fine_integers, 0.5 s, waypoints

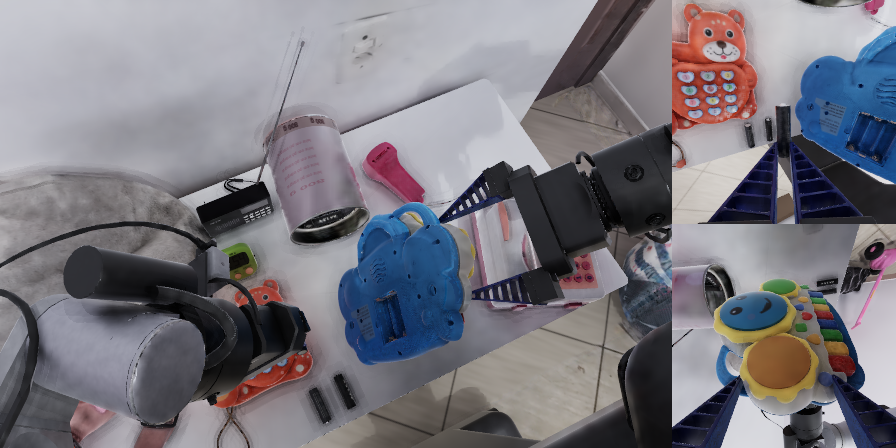R 279 6 231, 16 76 -63, -98 21 -1, 88. L 278 211 153, 1 -42 -91, 1 -91 42, 13. Camera 186 199 746, 33 -15 -93, -42 -91 0
27854,577,23082,-14872,18274,6982,8793,27778,21052,15327,27066,217,85,1318

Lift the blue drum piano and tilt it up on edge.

27349,-135,19488,-14745,18283,7130,4688,27758,21046,15330,27071,215,83,0
